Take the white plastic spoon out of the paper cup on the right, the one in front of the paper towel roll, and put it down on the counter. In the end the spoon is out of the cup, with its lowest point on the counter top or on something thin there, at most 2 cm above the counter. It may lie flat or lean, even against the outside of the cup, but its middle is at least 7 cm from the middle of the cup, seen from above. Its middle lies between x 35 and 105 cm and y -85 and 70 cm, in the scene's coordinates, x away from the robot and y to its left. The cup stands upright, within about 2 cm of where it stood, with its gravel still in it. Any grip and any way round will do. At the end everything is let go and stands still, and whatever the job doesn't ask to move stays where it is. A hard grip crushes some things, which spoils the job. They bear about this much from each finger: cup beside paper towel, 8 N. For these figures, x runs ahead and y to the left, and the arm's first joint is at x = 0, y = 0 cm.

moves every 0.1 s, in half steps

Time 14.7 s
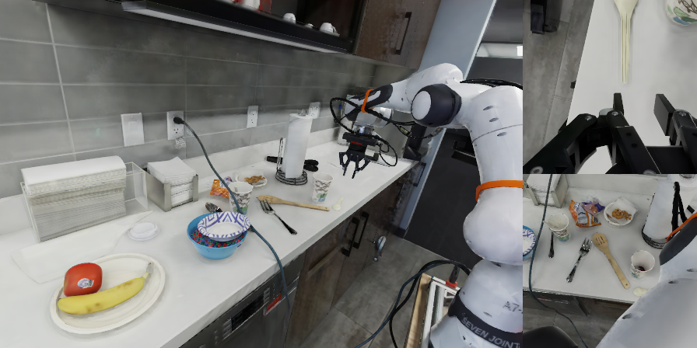C523 R614608518487596477414500550035e629512417

hold
hold
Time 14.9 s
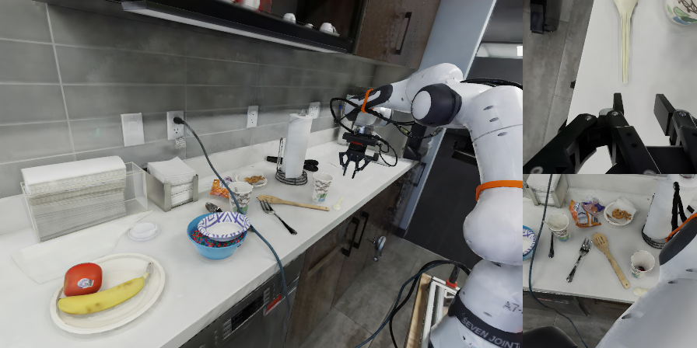C523 R614608518487596477414500550035e629512417

hold
hold
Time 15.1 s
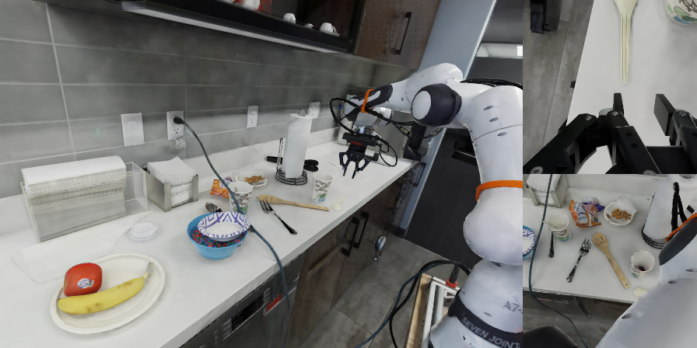C523 R614608518487596477414500550035e629512417

hold
hold
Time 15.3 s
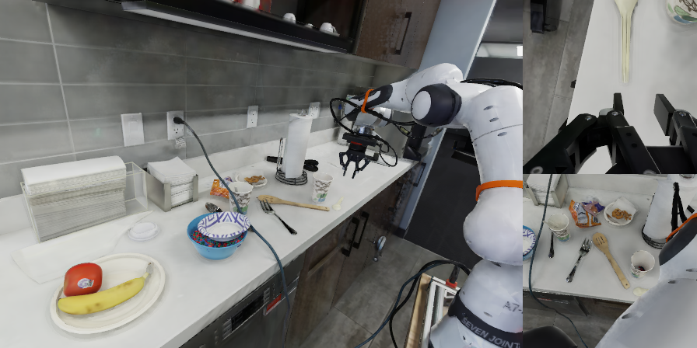C523 R614608518487597477414500550035e629512417

hold
hold
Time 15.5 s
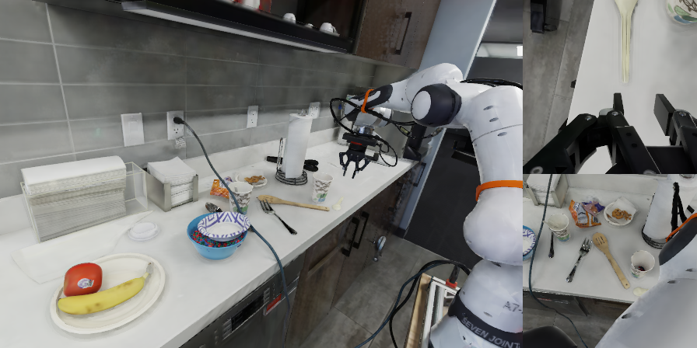C523 R614608518487597477414500550035e629512417

hold
hold
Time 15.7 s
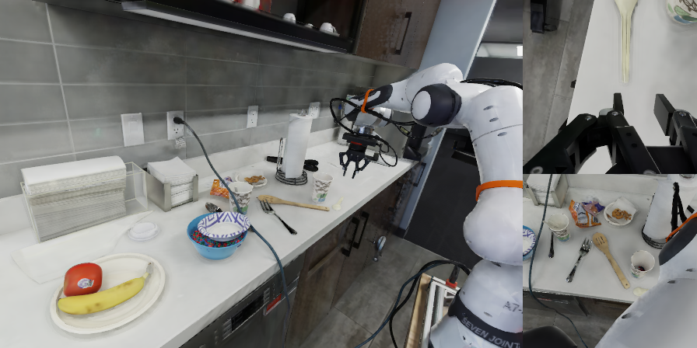C523 R614608518487597477414500550035e629512417

hold
hold
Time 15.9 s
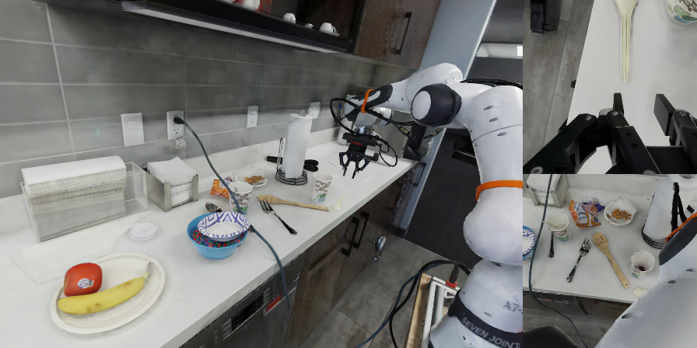C523 R614608518487597477414500550035e629512417

hold
hold
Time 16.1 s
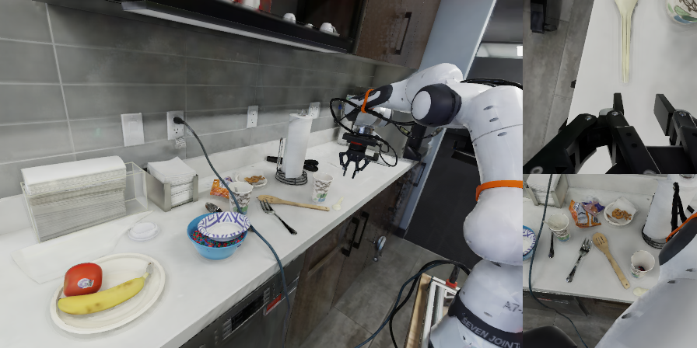C523 R614608518487597477414500550035e629512417

done
